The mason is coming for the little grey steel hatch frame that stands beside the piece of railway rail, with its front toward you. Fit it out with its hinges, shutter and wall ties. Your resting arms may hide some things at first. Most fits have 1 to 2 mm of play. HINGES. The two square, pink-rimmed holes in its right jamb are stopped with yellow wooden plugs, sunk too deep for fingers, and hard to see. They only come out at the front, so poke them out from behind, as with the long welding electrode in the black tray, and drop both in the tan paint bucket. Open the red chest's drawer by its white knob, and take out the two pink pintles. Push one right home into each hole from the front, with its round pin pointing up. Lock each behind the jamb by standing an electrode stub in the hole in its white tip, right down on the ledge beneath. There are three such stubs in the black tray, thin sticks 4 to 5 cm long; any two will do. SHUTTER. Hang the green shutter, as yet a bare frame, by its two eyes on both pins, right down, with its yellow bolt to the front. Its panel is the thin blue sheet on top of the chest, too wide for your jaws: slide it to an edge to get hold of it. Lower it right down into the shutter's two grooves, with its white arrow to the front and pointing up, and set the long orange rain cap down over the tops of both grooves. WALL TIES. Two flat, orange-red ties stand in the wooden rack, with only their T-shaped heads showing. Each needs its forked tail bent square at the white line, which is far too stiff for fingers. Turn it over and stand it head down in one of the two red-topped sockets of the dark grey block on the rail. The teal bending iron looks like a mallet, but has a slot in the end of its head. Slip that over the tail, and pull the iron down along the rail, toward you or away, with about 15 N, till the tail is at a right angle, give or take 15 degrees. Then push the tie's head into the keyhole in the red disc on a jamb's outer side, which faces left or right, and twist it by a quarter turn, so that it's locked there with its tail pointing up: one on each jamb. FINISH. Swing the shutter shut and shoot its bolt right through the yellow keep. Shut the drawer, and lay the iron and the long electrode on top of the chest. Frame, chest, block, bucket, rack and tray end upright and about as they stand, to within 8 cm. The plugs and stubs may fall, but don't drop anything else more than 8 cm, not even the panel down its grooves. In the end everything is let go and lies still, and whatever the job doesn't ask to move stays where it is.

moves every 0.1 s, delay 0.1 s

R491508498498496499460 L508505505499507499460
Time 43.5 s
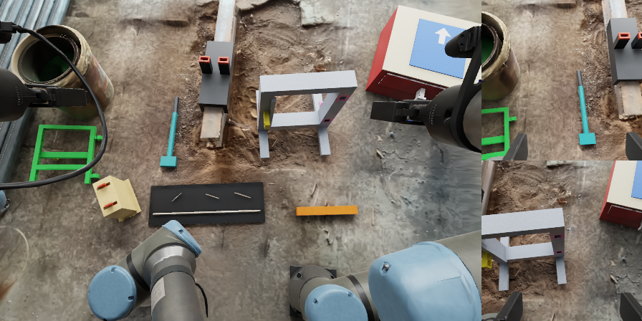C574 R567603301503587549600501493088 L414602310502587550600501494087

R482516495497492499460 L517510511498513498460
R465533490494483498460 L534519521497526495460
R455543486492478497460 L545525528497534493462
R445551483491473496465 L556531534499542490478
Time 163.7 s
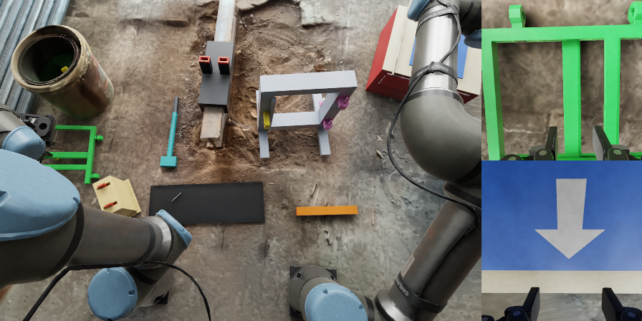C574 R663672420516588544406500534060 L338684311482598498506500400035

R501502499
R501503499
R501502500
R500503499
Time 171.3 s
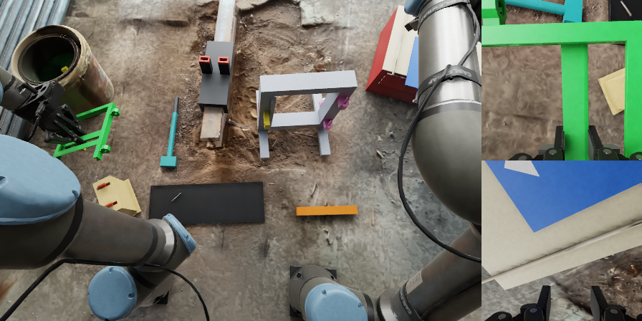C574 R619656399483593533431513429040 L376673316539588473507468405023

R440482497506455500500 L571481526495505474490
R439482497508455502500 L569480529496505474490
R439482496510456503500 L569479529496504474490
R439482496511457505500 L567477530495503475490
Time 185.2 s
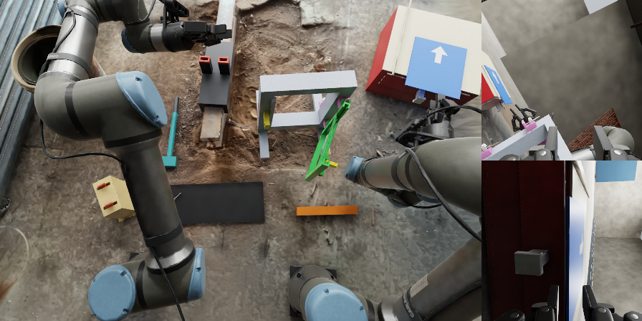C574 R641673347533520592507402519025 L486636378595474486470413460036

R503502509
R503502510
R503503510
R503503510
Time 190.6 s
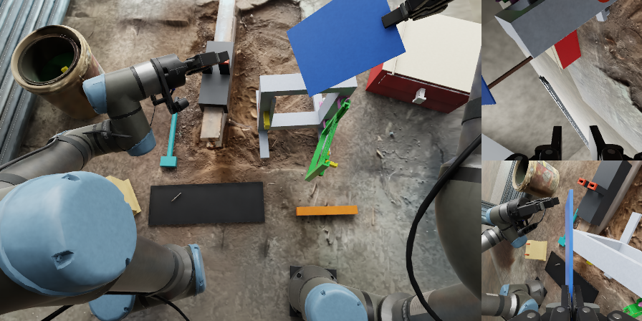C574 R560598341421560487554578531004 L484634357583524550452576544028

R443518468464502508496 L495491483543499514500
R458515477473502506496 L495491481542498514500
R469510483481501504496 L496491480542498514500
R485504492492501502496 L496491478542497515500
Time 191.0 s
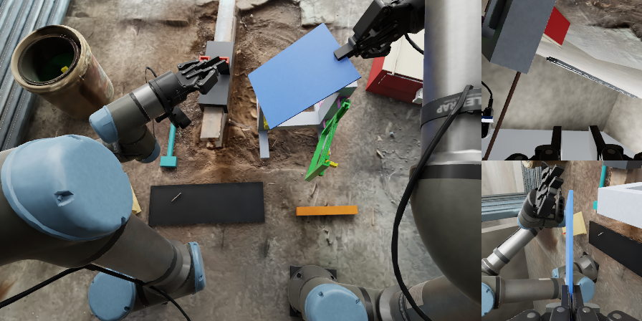C574 R542604330416542466547588495004 L483630350579509560441533573028

R493501497496500500496 L497492478542498515500
L498492476542498515500
L500493475541498516500
L503496471541497516500
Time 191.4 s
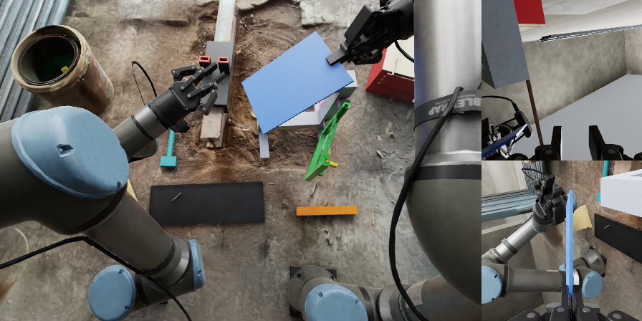C574 R539605328416540464546588490004 L482627341578491562437480575028

L507497468542498515500
L512498464542499515500
L516498462542500515500
L521497460540501513500
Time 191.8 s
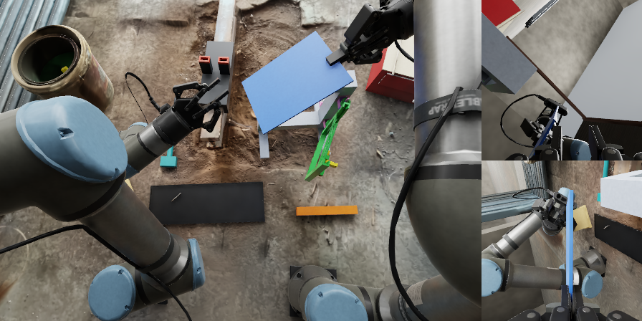C574 R539605328416540464546588490004 L485626329580475554445433550028

L525494460540503511500
L522493468530504507500
L517494476522503504500
L508497488510502501500
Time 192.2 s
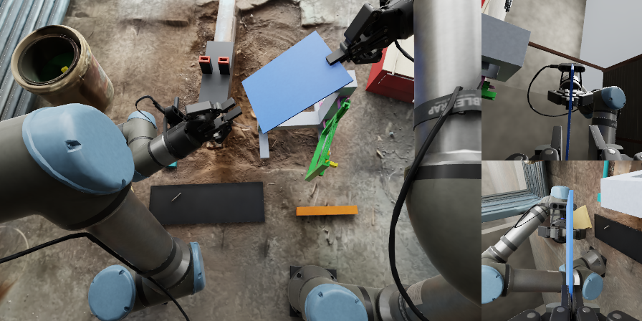C574 R539605328416540464546588490004 L493625316585464538456412516028

L504498495505500501500
hold
hold
hold
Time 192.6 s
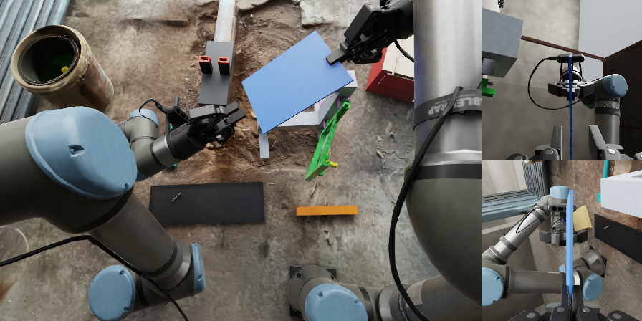C574 R539605328416540464546588490004 L495624314586463535457410511028

hold
L507498500500499499500
L513497500500498497500
L519495503500498497500
L520493505501498497500
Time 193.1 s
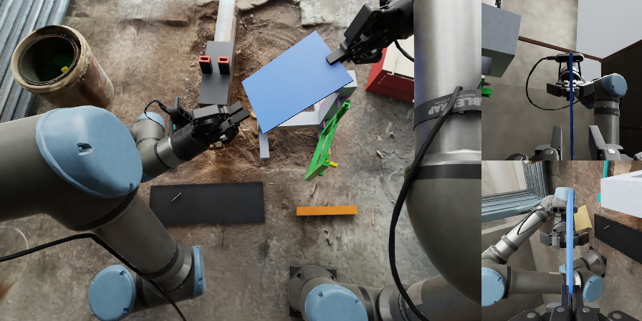C574 R539605328416540464546588490004 L498623314585461536455411510028

L519492507
L517493507
L510496505
L504499502
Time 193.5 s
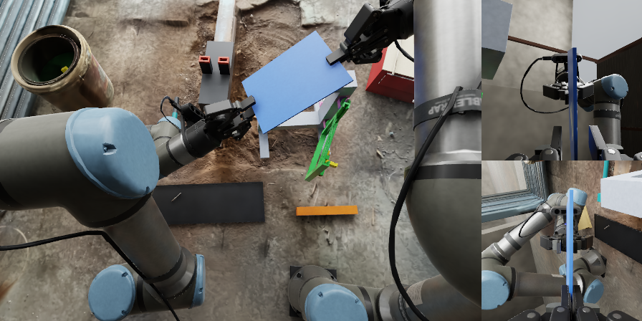C574 R539605328416540464546588490004 L505621316584459537453412509028

L499500501499500500472
L499501501499500500472
L499501501500500500473
L499500500500500500490
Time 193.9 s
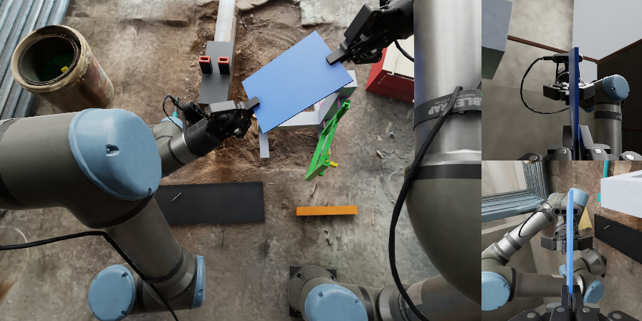C574 R539605328416540464546588490004 L505620316584460537453412509007

L499500501500500500495
L499500501499500500495
L500500501500500500495
hold
R501500500500500500518
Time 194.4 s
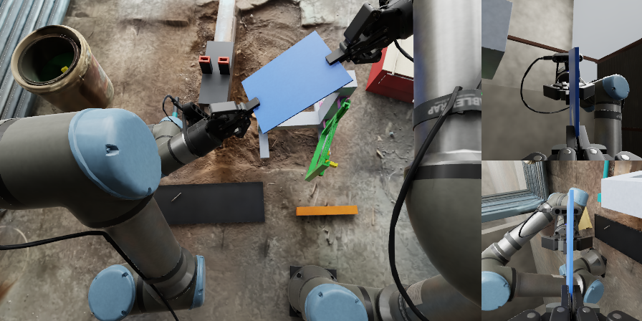C574 R539605328416540464546588490004 L505620316584460537453412509004

R501500500500500500518 L499500500
R511495504501500500518
R520491508501500500507
R531492506510504502500
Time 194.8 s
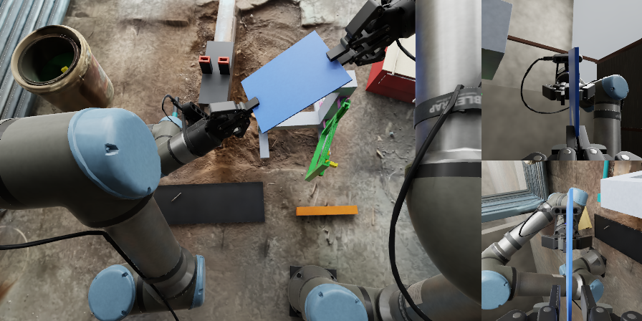C574 R541604329416540464546588490022 L505621316584460537453412509004

R534498501518508503500
R535515482532510503500 L502496502494500497495
R534527467539510502500 L503491504489501495495
R532540451544510499500 L510481508477503489495
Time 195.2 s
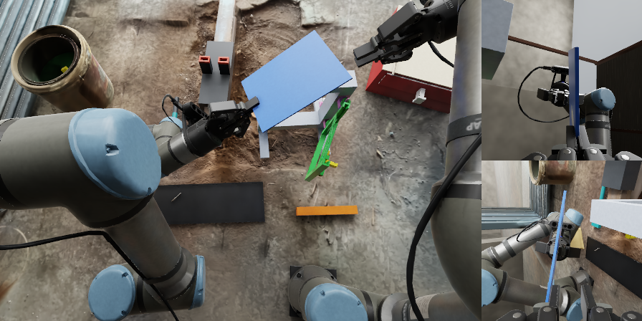C574 R553606327412544484543590510022 L505620317583460538452413513004

R532542449545511497500 L515474511469505486495
R530543446545512493500 L527471513460507487495
R529541446545513491500 L533473513458508490495
R528539444543515487500 L540476510457509494495
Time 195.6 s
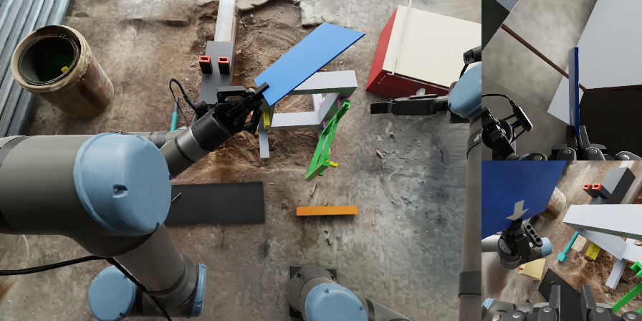C574 R565621309415547523552569550022 L511611322580465549442434548004

R528539442542516485500 L541479508457509496495
R526536443539515481500 L543481505457508499495
R524532447536513479500 L542482504457506500495
R517522462526509481500 L540483501458502502495
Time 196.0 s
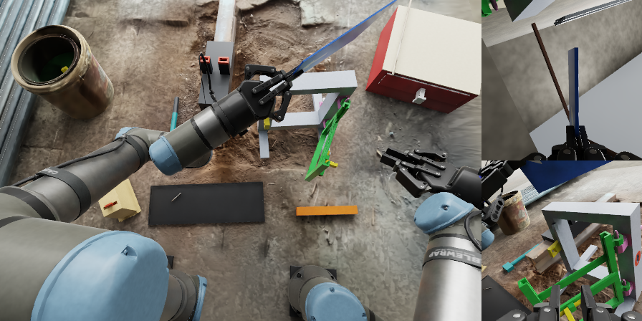C574 R575635288432540562573525564022 L526604325584491553446474580004

R511515474518505485500 L536484500459500504495
R504506489508502492500 L533485497462497507495
R501503495504501497500 L530485497463496509495
L526485493466494512495
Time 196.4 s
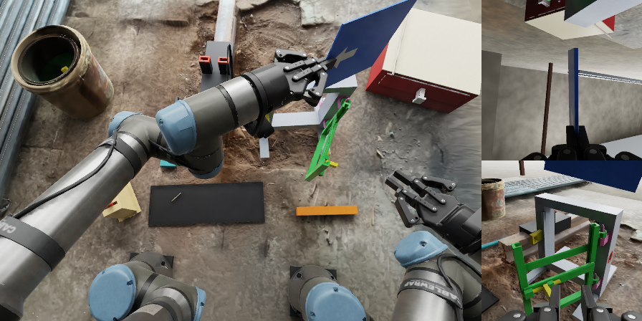C574 R579640280443536574579499562022 L540599326583523551446514583004

L523485491467493514495
L519485487469492518495
L518484485470491521495
L514483481473492524495
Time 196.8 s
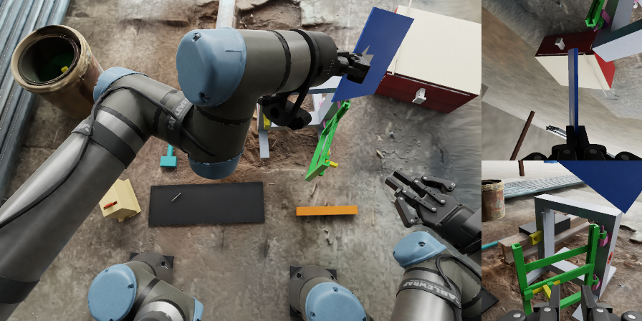C574 R579640280443535574579498562022 L548594323570558541433535566004

L512484479474492526495
L509484476476492528495
L508485474478493530495
L506492475481494532495
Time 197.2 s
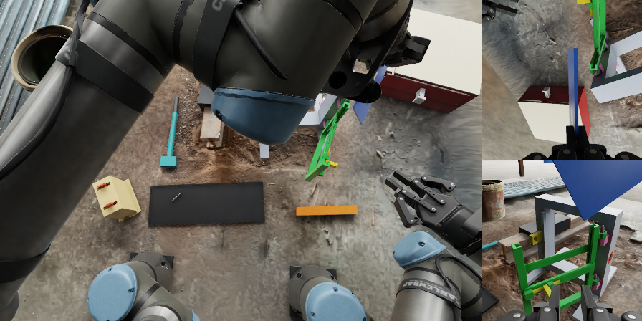C574 R579640280443535574579499562022 L552588315542588522416528547004

L504499477483496532495
L502514484488497526495
L501524490492498519495
L500529497497499509495
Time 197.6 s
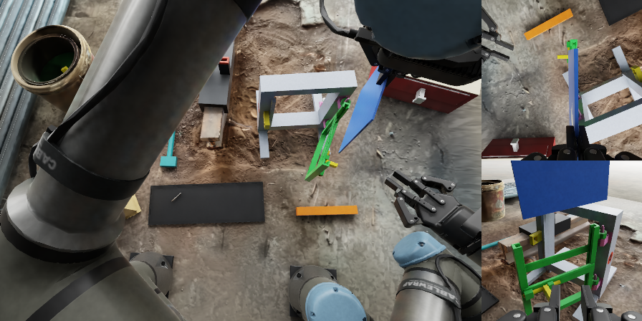C574 R579640280443535574579499561022 L553589307506600504408504539004

L501526499499500504495
L501516500
L500505500
hold
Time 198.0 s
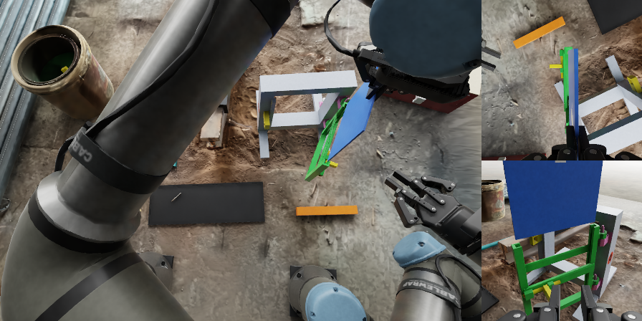C574 R579640280443535574579499561022 L553598307500600502408499539004

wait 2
L499502499501500499495
L498505499
L498509499
L499510501
